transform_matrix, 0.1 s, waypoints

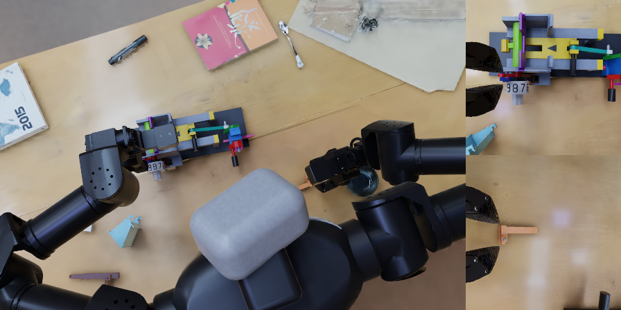R 165 -240 47, 1 35 -94, 100 1 1, 34. L 355 165 158, -2 -11 -99, -99 15 1, 16. Camera 96 24 1403, 15 -6 -99, -35 -94 0
right matrix: -0.009 1.000 0.006 0.165 0.938 0.006 0.348 -0.240 0.348 0.009 -0.938 0.047; gripper: 0.034
left matrix: -0.151 -0.988 -0.024 0.355 -0.982 0.153 -0.111 0.165 0.113 0.006 -0.994 0.158; gripper: 0.016

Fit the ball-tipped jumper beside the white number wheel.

right matrix: -0.002 1.000 0.006 0.164 0.933 0.000 0.359 -0.240 0.359 0.007 -0.933 0.044; gripper: 0.047
left matrix: -0.155 -0.988 -0.021 0.354 -0.981 0.156 -0.117 0.165 0.118 0.002 -0.993 0.157; gripper: 0.018
